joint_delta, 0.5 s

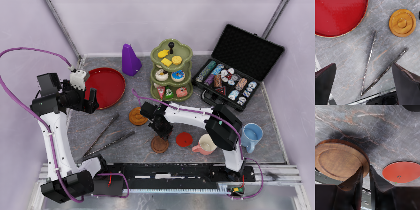R joints 60 113 82 -54 0 18, 165 6 46, 4 6 -100, 67 -74 -2, 11. L joints 20 61 75 -67 26 30, 241 329 271, 66 -24 -71, -34 -94 0, 86. Camera -163 5 954, 49 4 -87, 2 -100 -3

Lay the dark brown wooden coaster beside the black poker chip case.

R392431409531483362491 L500500500500500500501
